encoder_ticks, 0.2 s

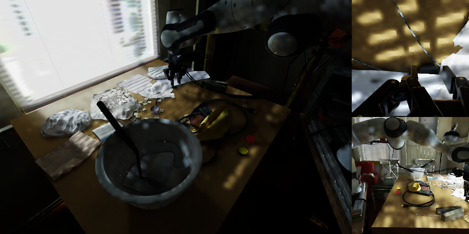R joints -15 71 -25 -49 26 117 7, 701 -358 34, 0 0 -100, 67 74 0, 39. Camera 474 476 520, 20 -74 -65, -96 -26 0
1878,2858,1761,1487,2344,3375,2131,39

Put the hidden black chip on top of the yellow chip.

1879,2869,1758,1497,2349,3373,2159,39
